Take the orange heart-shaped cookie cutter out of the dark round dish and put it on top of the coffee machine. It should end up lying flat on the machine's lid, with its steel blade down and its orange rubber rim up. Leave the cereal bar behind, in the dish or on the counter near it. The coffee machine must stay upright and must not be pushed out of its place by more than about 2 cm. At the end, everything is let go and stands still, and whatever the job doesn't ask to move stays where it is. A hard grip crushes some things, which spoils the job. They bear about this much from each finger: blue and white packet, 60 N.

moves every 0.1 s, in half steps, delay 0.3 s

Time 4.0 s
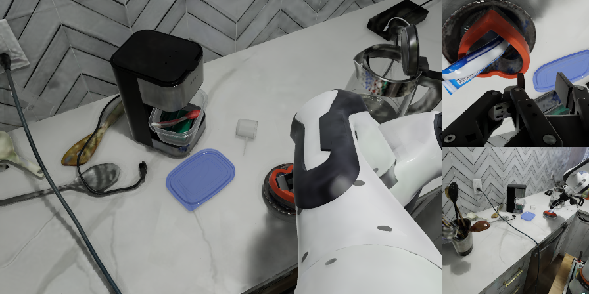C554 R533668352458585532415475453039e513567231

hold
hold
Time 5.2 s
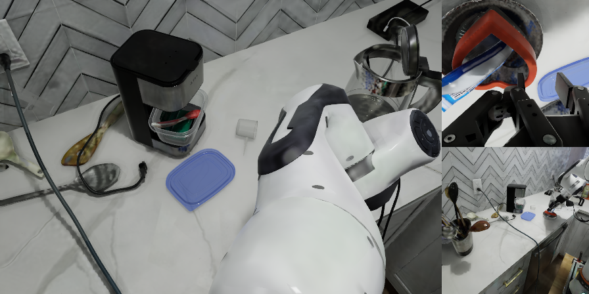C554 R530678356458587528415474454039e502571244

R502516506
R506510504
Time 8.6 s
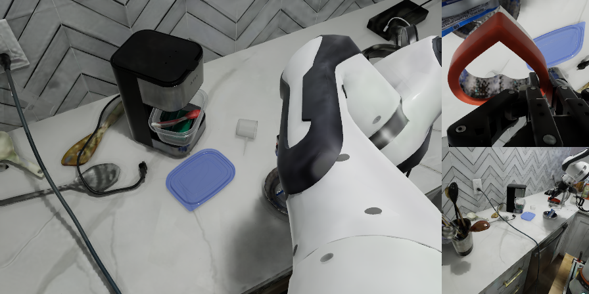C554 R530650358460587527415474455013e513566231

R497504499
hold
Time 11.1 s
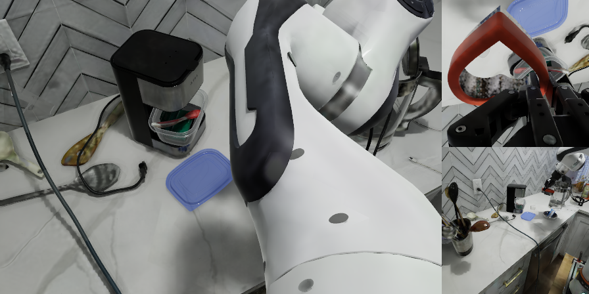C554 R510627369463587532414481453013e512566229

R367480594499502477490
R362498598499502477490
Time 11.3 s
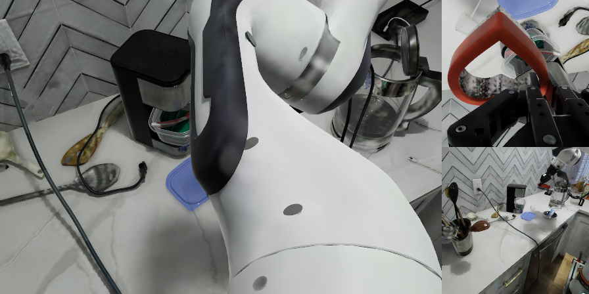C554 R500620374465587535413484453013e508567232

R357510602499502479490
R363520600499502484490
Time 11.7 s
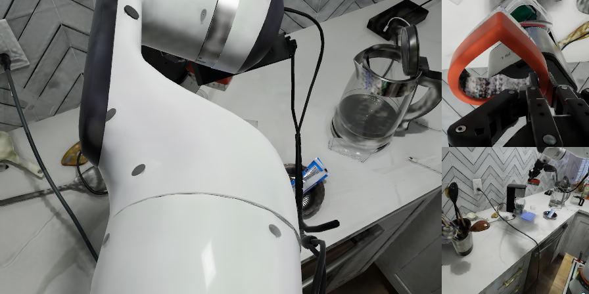C554 R480616386474589537412494453013e496571241

R406526579494502496490
R429524564494500496490
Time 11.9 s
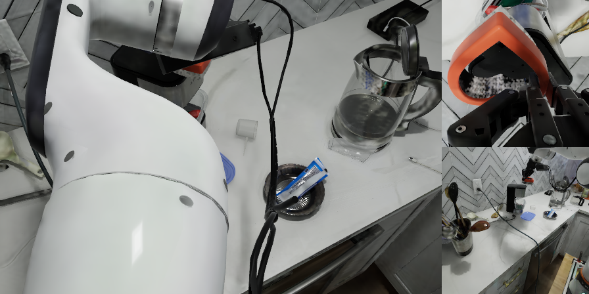C554 R469616392477589539412497453013e489575247

R444520551493500498490
R462518536494500500490
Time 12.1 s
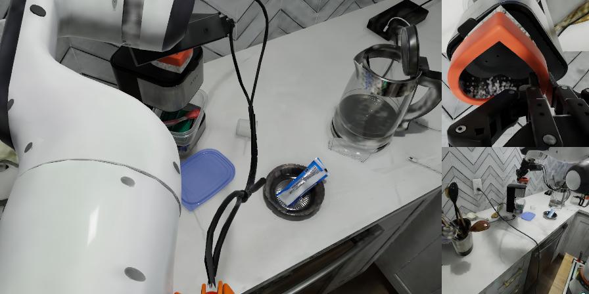C554 R462617397478590539411499454013e485579252

R474516524494498500490
R484516514494498500490
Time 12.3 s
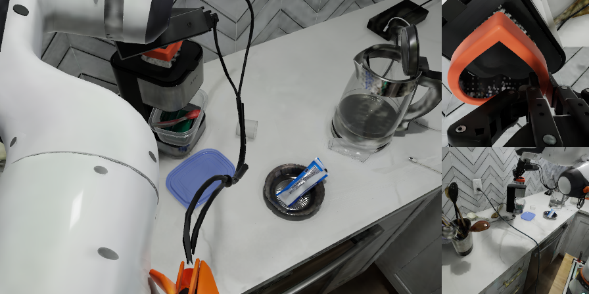C554 R458618401479590539411500454013e482583256

R486516509494498502490
R487516505492498503490
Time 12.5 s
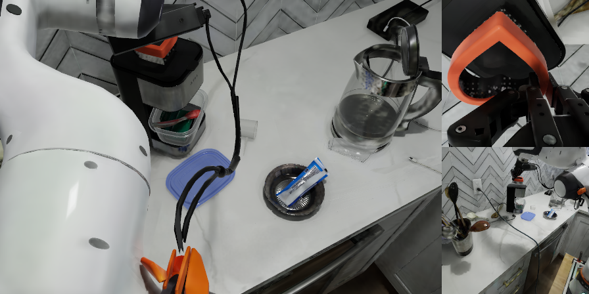C554 R456618402480590539411500454013e482585259

R487516505492498503490
R489514506
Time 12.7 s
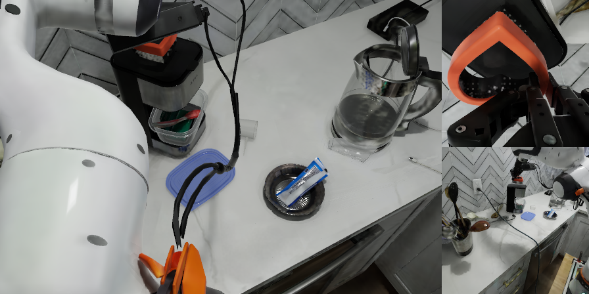C554 R456618403481590539411501454013e481585260

R492508507
R493502504
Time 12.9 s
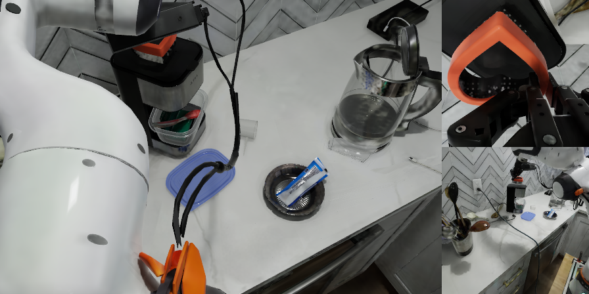C554 R456619402479590537411499454013e481586261

R494496502
R497492499
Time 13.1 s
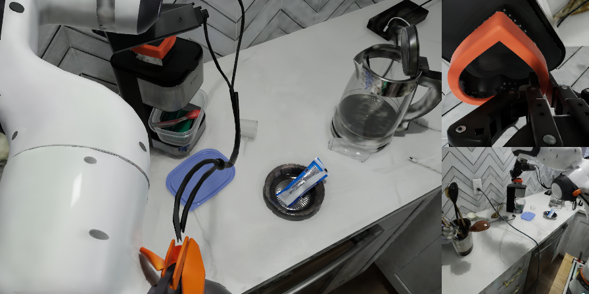C554 R455621403479591536411498454013e481588262

R501494497
R503496497
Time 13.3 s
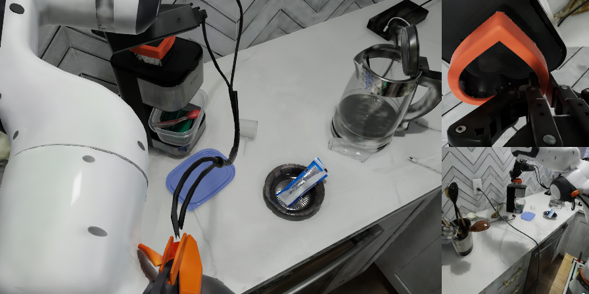C554 R455621404480591536412499453013e481588263

hold
hold
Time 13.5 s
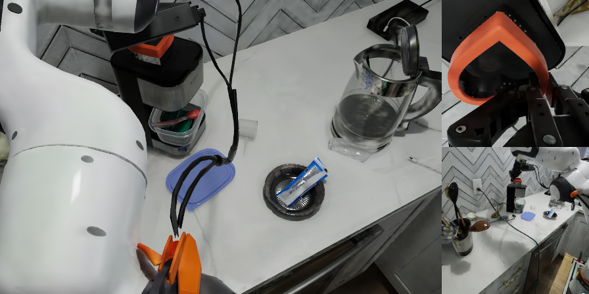C554 R454620404479591536412499453013e481589263

hold
hold
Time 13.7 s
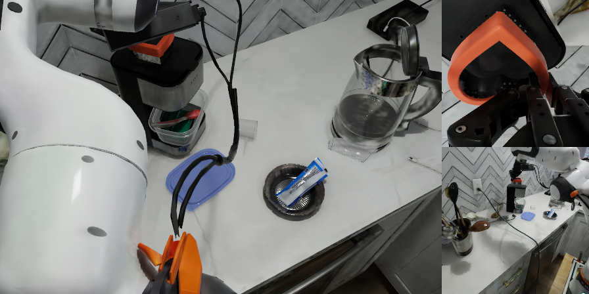C554 R455620404480591536412499453013e481588263

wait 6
R499502496
R499502496
hold
hold
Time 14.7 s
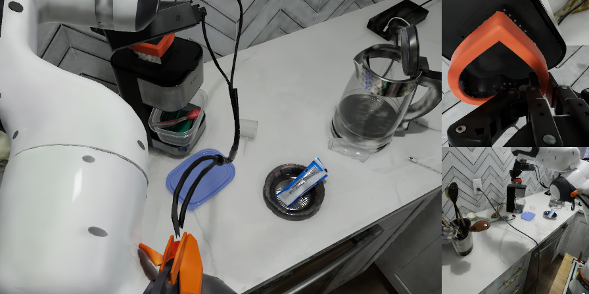C554 R455620404479591536411499453013e481588263

hold
hold
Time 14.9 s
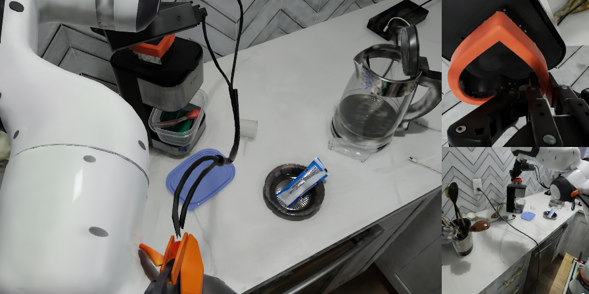C554 R455620404479591536411498453013e481588263

hold
hold
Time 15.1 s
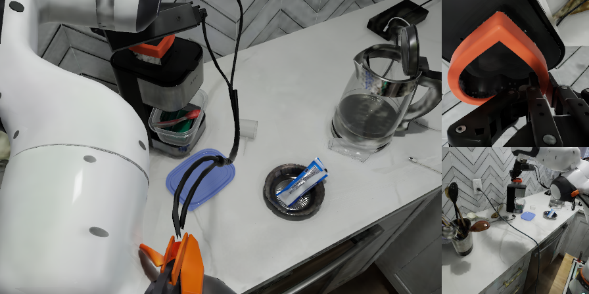C554 R455620403479591536412498453013e481588263

hold
hold
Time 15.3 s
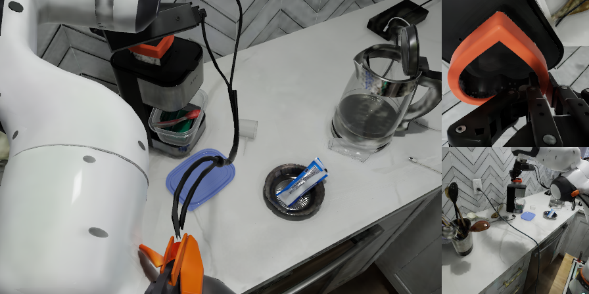C554 R454620403479591536412498453013e481588262

R503504508
R501508510504500501490
R502510512
R501512515
R499514515506500500490
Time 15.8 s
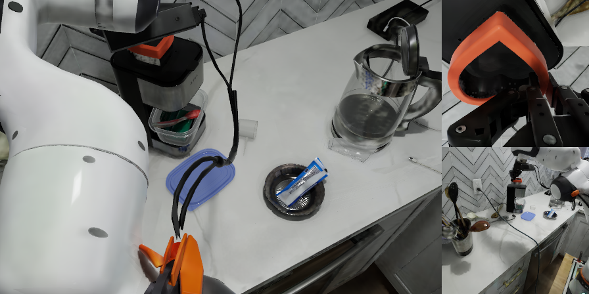C554 R454620403479591536412498453013e481588262

R499510515506498500490
R496514514506498500490
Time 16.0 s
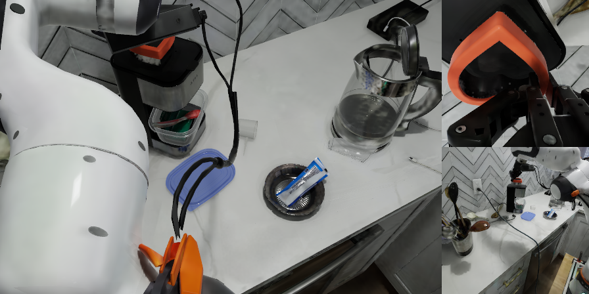C554 R455621404479591537411498454013e481588262

R498516511
R498514511
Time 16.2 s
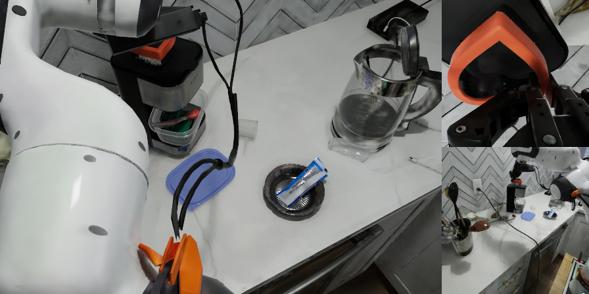C554 R455622405479590538411498454013e481588262

R499514509
R501516508
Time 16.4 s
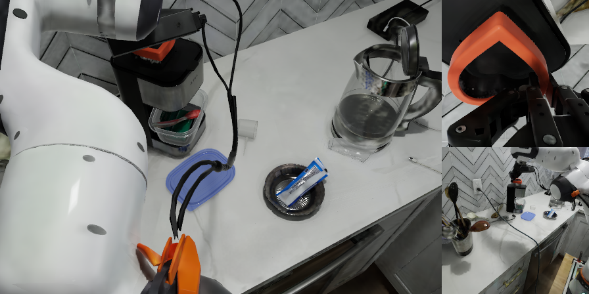C554 R455623405479590538411499455013e481588262

R500514506
R500516506
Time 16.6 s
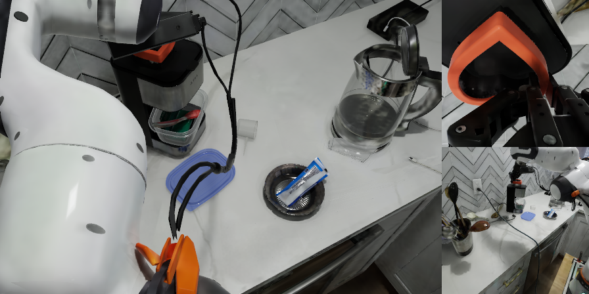C554 R455624405479590538411498455013e480588262

R499522504
R499524504
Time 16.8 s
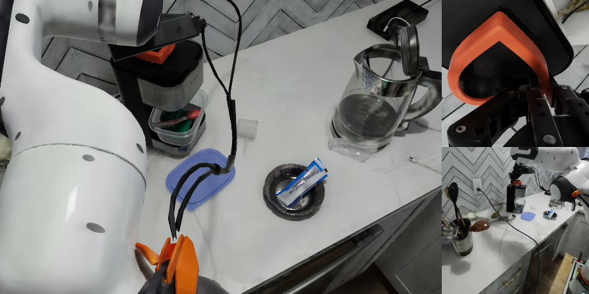C554 R455625406479590539411499455013e480588262

R499530503
R499536503
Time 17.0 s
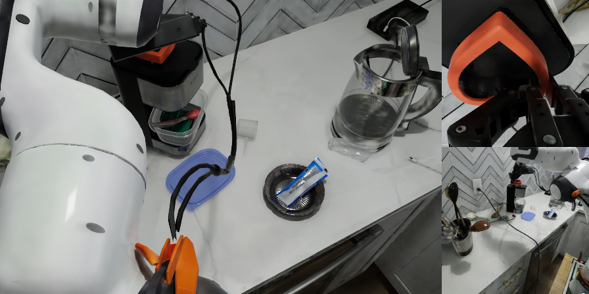C554 R455625406479590539411499455013e480588262

R499536503
R500500500500500500490
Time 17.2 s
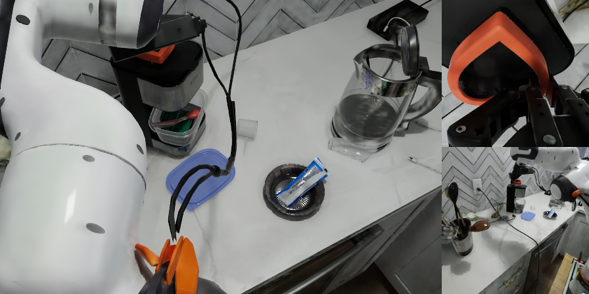C554 R455625406479589540411499455013e480587261

hold
hold
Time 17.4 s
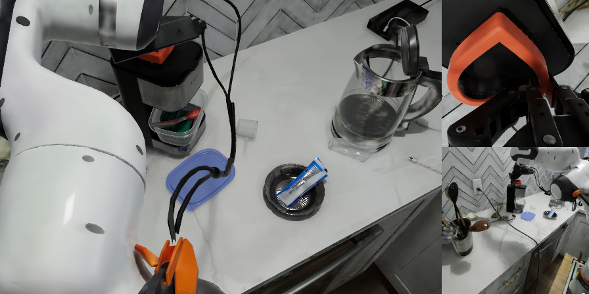C554 R454625406479589540411499455013e480587261

hold
R500500500500500500517
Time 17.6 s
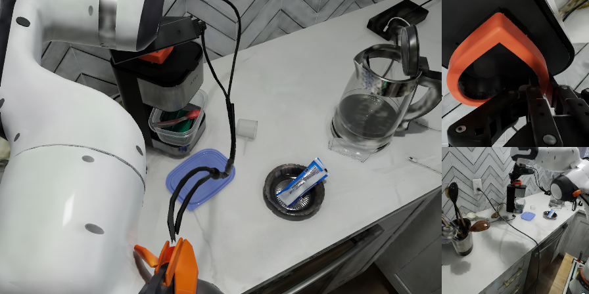C554 R454625406479589540411499455013e480587261

R500500500500500500517
R500498500500500500517
R502498499500500500509
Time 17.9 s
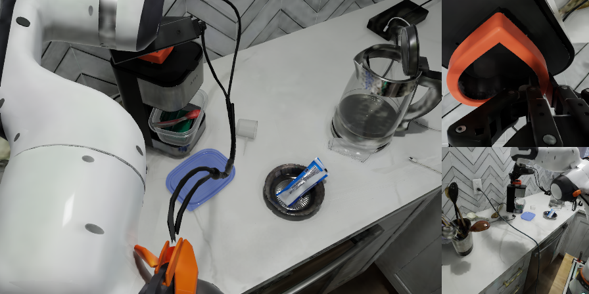C554 R454625406479589540411499455013e480587261

R508482491
R511466483
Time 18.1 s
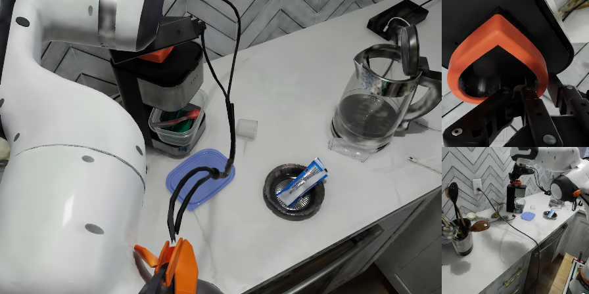C554 R454625406478589540411499455030e480587261

R517444464
R522430448
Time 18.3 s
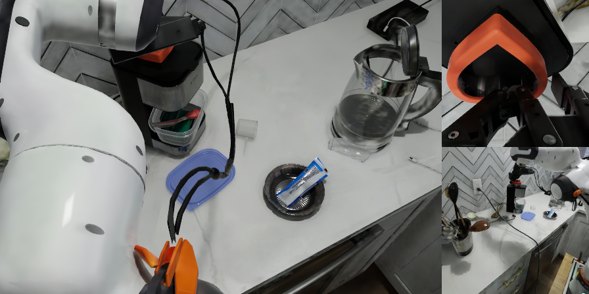C554 R454625406478589540411499455030e480587261

R525430426497500499540
R525436411497502499540
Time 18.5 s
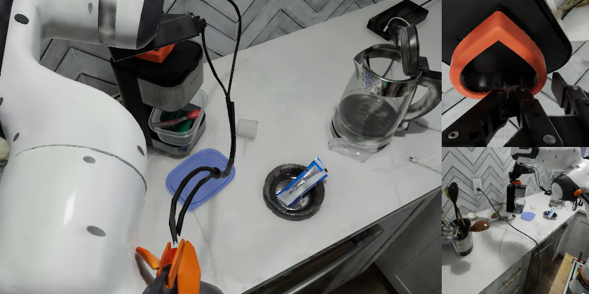C554 R455621405478589541411499454030e481585259

R523452414496502499540
R519466420496500501540
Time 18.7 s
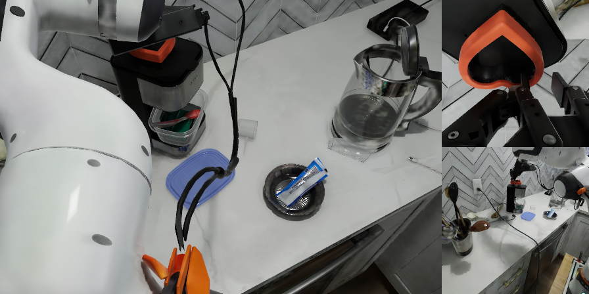C554 R456615402478588542411500454033e483582256

R515486444496500501537
R514502466496502499527
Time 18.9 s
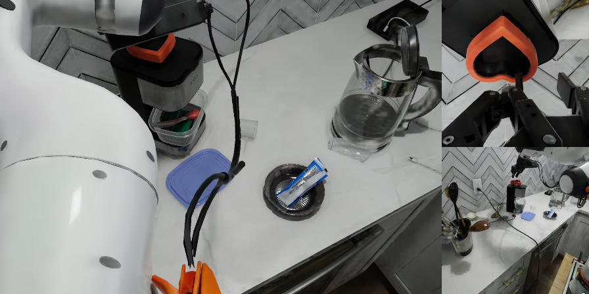C554 R458609396479588542411500455051e485578251

R509510484497502499518
R509512495499504498510
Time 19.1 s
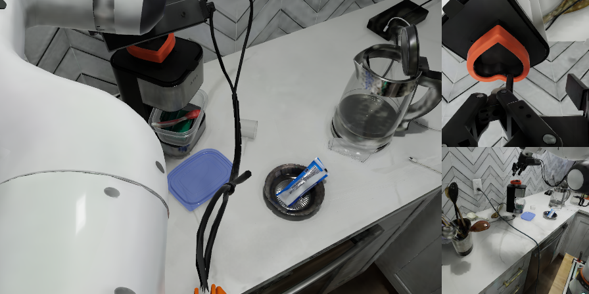C554 R459607391478589541411499454069e487575247

R506510500
R507504502
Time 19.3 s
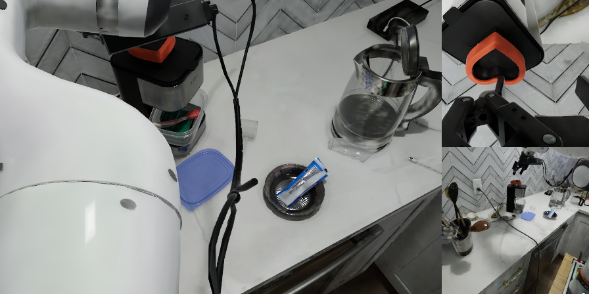C554 R459607389477589540411498454087e489574245

R506500504
R503498503
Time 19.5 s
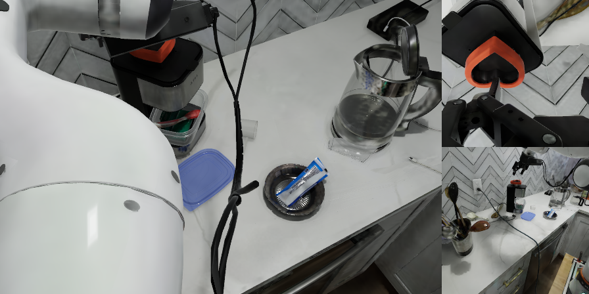C554 R459608388477589539411498454088e489574245

R503498503
hold
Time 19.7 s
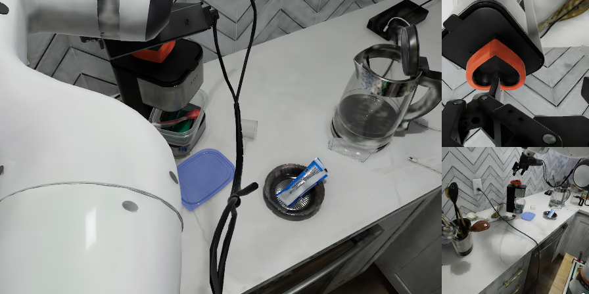C554 R460608388478589540411499455088e488574245

hold
hold
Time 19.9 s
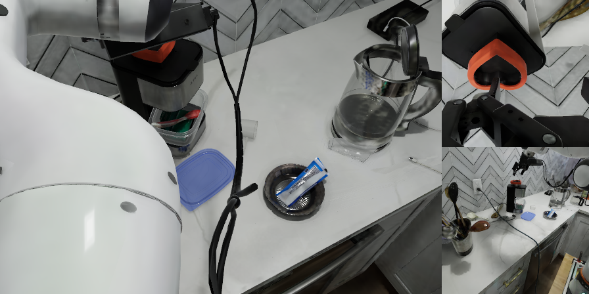C554 R460608389479589540411499455088e488574244

hold
hold
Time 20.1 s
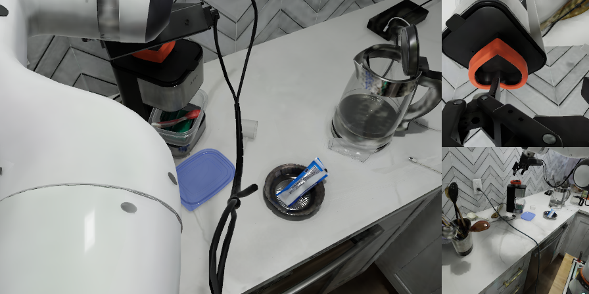C554 R460608389479589541411499455088e488573244

hold
hold
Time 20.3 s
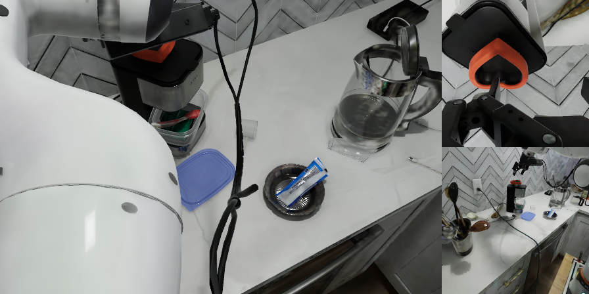C554 R460608389479589541411499455088e489573244

hold
hold
